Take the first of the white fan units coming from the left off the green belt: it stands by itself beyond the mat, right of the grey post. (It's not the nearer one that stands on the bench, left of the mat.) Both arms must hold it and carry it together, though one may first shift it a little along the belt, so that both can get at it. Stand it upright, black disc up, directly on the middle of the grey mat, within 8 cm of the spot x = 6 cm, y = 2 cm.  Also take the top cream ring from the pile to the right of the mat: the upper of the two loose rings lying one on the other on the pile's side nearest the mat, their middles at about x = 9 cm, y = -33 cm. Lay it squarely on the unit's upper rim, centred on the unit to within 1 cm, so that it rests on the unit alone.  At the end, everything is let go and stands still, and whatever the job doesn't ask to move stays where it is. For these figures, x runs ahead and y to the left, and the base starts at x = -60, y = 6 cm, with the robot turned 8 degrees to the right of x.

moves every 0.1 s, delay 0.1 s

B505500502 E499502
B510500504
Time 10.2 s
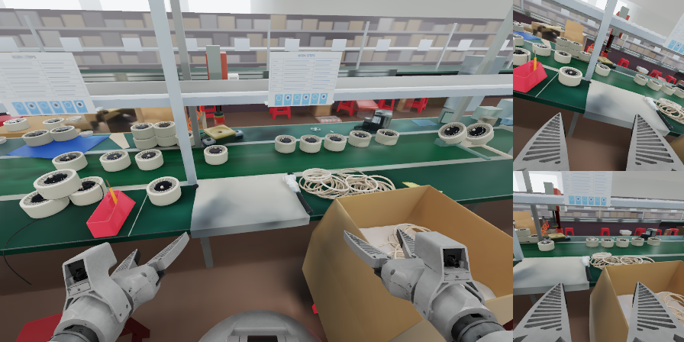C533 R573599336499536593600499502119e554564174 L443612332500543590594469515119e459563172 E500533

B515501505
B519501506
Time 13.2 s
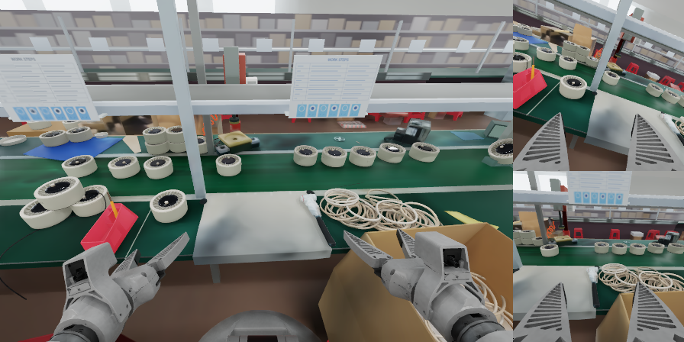C533 R572597338499536593600499501119e552562176 L442610335501543590594469514119e457561174 E500533

B522503507
B522503506
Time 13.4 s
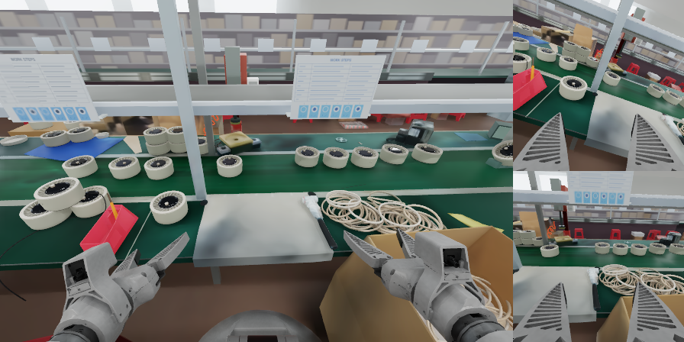C533 R571595340498536593600499503119e553560178 L441607335500543590594469515119e458558174 E500533

B522503507
B522502506
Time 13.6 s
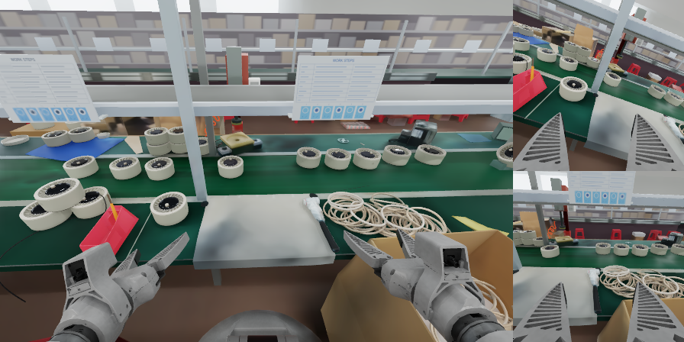C533 R571599335499536593600499501119e551564174 L441612332501543590594469514119e457562171 E500533

B522502506
B522502506
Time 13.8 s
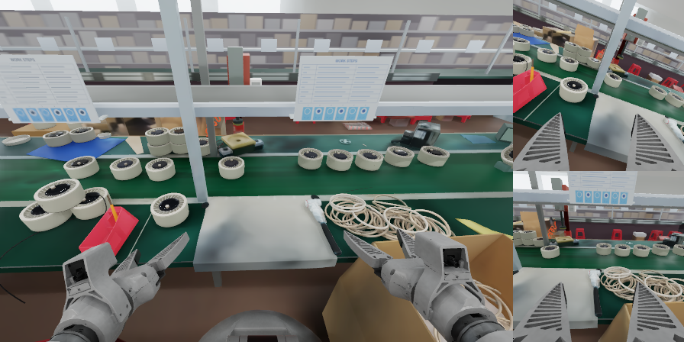C533 R570601335499536593600499501119e550566173 L440613332501543590594469514119e455564171 E500533

B522502507
B522502507
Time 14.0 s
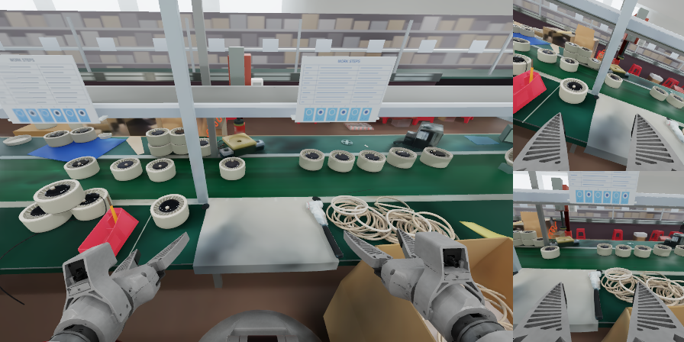C534 R572599335500536593600499501119e551564173 L442612332501543590594469513119e456563172 E500533

B522502507
B522502506
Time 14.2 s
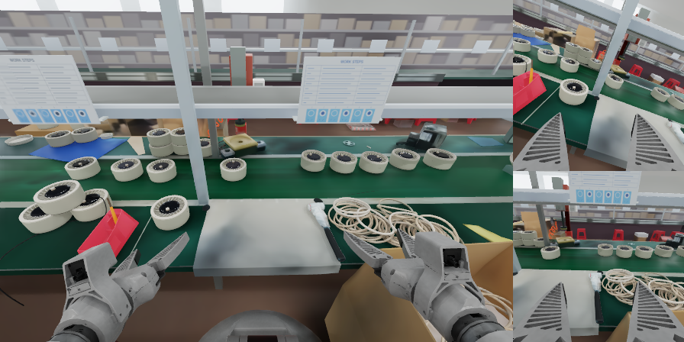C533 R572597338498536593600499502119e554562176 L442610334500543590594469515119e459561173 E500533

B522502506
B522503506
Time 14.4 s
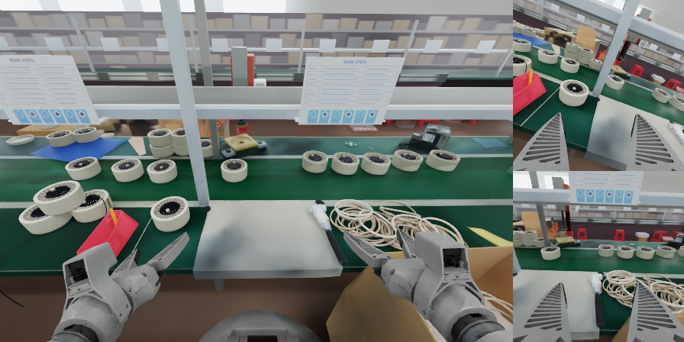C534 R573599336499536593600499501119e553564174 L443612332501543590594469514119e458562172 E500533

B522503506
B522503506
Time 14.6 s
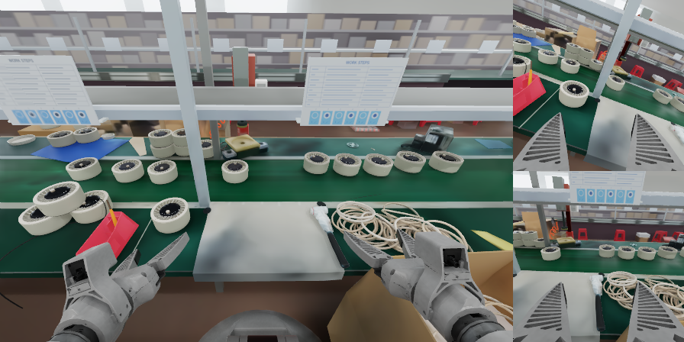C533 R574600333500536593600499501119e553565171 L443613330501543590594469513119e458563169 E500533

B522502506
B522502507
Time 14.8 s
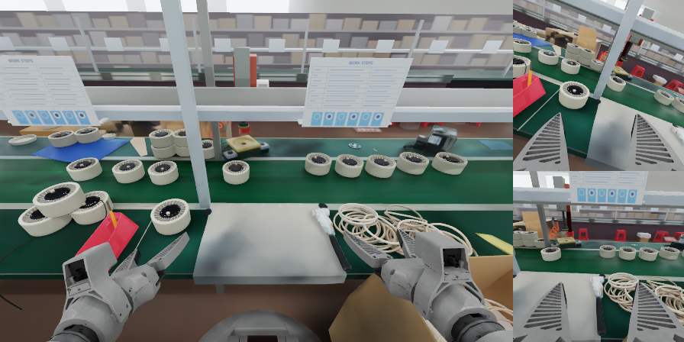C533 R570598337499536593600499502119e551563175 L440611333500543590594469515119e457561172 E500533

B522502507
B522502507
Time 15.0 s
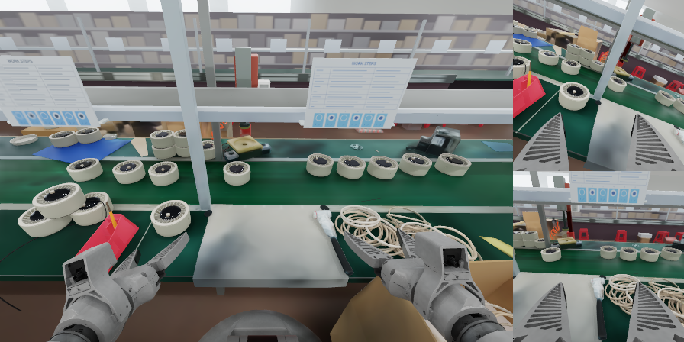C533 R572600338499536593600499501119e553565176 L442613335501543590594469514119e458563174 E500533

B522502506
B522502506
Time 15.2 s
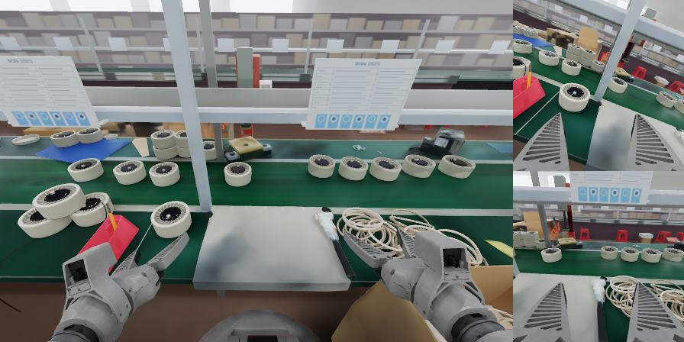C533 R572598336499536593600499501119e553563175 L442611333501543590594469514119e458561172 E500533

B522502506
B522502506
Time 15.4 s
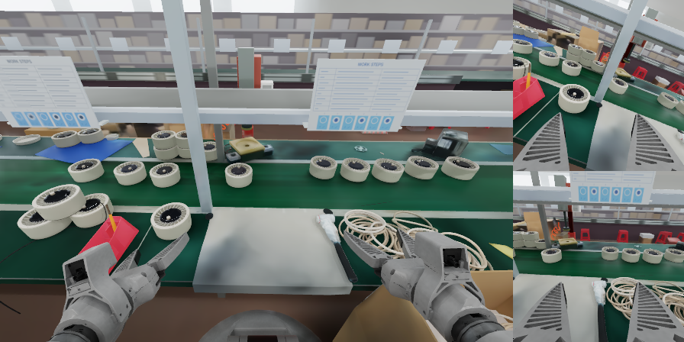C533 R573597336499536593600499501119e552562174 L442610333501543590594469514119e458560172 E500533

B522502506
B522502506
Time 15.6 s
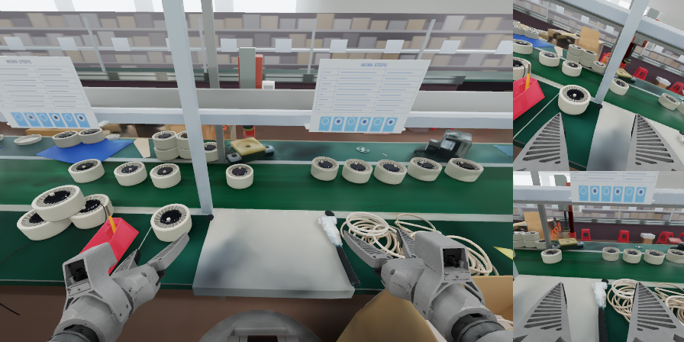C533 R571599337499536593600499502119e552564175 L441611333500543590594469515119e457562172 E500533

B522503506
B522503507
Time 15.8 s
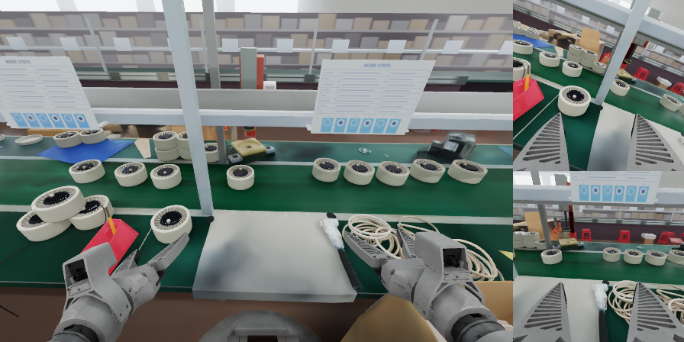C533 R572599337499536593600499501119e552564176 L442612334501543590594469514119e457563173 E500533

B522503507
B522502507
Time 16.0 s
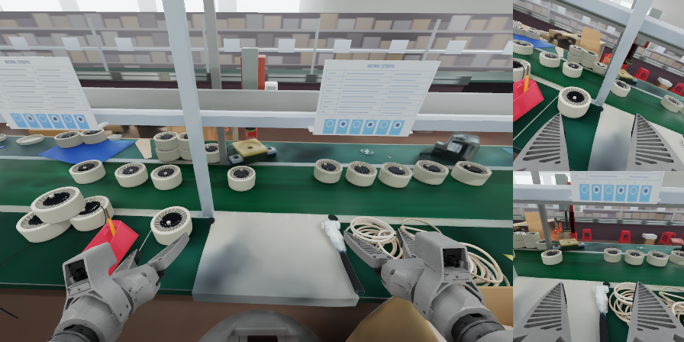C533 R567599334500536593600499500119e546564172 L437612332502543590594469513119e451562171 E500533

B522502506
B522502506
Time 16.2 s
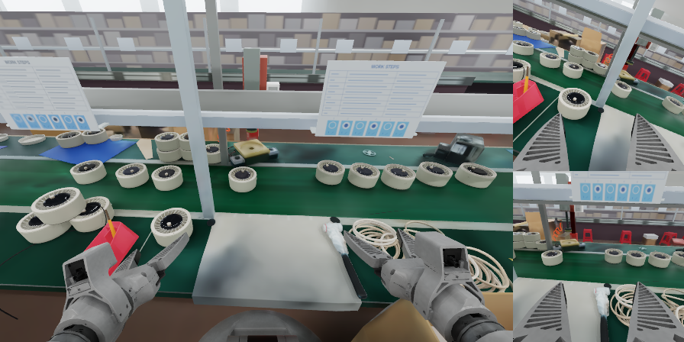C533 R571598338499536593600499502119e552563176 L441611334500543590594469515119e457561173 E500533

B522502506
B522502506
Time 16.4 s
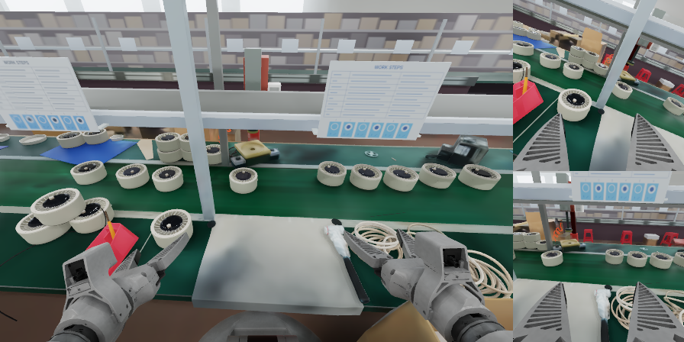C534 R575596337499536593600499502119e556561175 L445609333500543590594469515119e461560172 E500533

B522502506
B522502506
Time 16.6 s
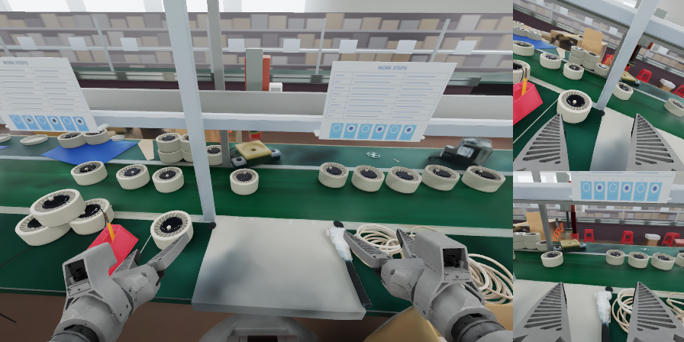C534 R570600336499536593600499501119e550565174 L440613333501543590594469514119e456563172 E500533

B522502507
B522502507
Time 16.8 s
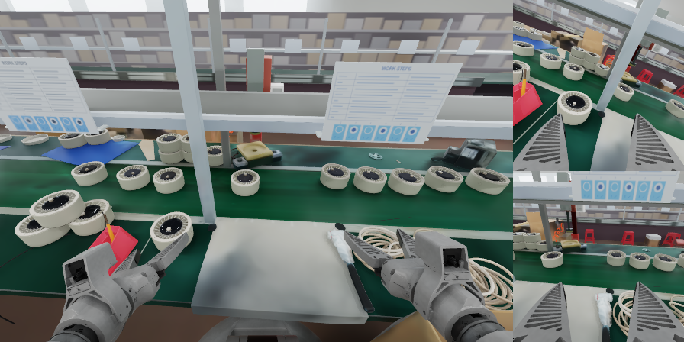C533 R571598337499536593600499501119e551563175 L441611334501543590594469514119e456561173 E500533

B522502507
B523502506
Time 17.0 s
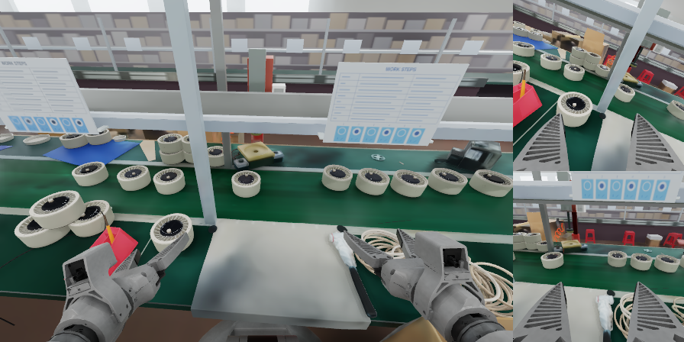C533 R574599337500536593600499501119e553564175 L444612335501543590594469513119e459562174 E500533

B523502506
B523502506
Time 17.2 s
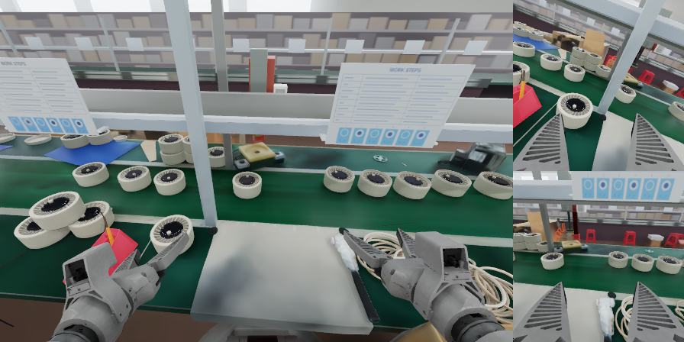C533 R574599337499536593600499501119e554564175 L443612334501543590594469514119e459563173 E500533

B522502506
B522502506
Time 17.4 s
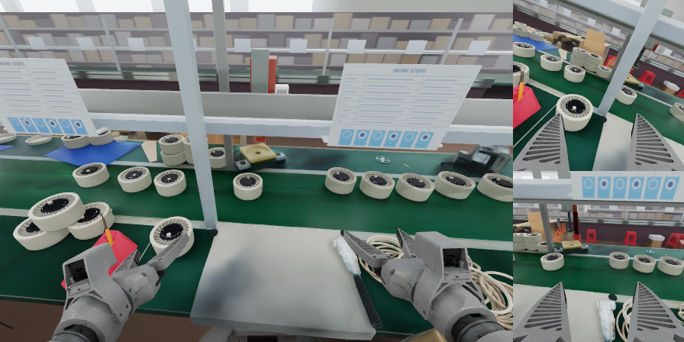C534 R572604334499536593600499502119e553569172 L442617331500543590594469515119e458567170 E500533

B522502506
B522502506
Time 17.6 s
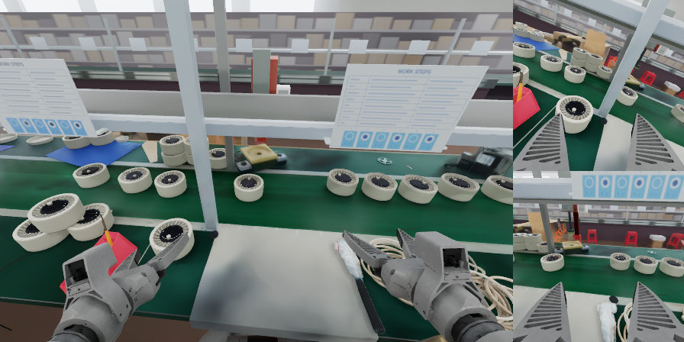C533 R572599336498536593600499502119e554564174 L442612331500543590594469515119e459562171 E500533

B522502507
B522502507
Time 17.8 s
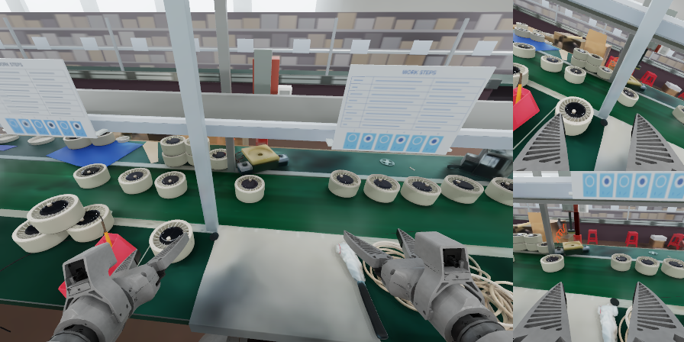C533 R572598338499536593600499501119e552563176 L442611334501543590594469514119e457561174 E500533

B522502507
B522502506
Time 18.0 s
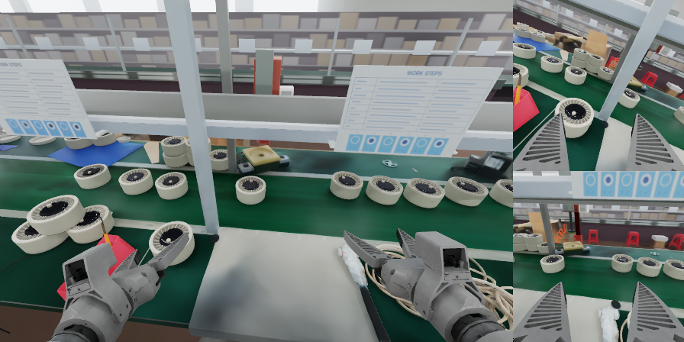C534 R572600337498536593600499502119e554565175 L442613333500543590594469515119e459564172 E500533

B522502506
B522502506
